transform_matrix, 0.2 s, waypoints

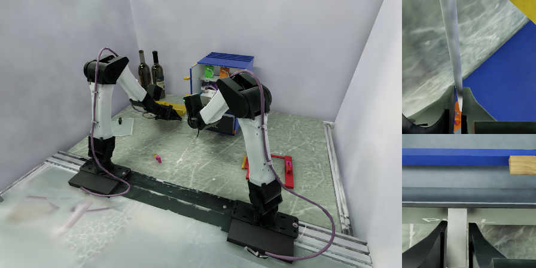R 380 3 101, 96 -3 -28, -3 -100 -1, 12. L 435 195 32, 66 -31 -69, 71 -3 70, 4. Camera -447 -266 627, 77 29 -58, 35 -94 0
right matrix: 0.281 -0.029 0.959 0.380 -0.015 -1.000 -0.026 0.003 0.960 -0.007 -0.281 0.101; gripper: 0.012
left matrix: 0.239 0.714 0.658 0.435 0.950 -0.033 -0.310 0.195 -0.199 0.699 -0.686 0.032; gripper: 0.004

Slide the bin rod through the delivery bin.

right matrix: 0.298 -0.035 0.954 0.394 -0.037 -0.999 -0.025 0.004 0.954 -0.028 -0.299 0.096; gripper: 0.000
left matrix: 0.239 0.714 0.658 0.434 0.950 -0.032 -0.310 0.195 -0.200 0.699 -0.686 0.032; gripper: 0.000
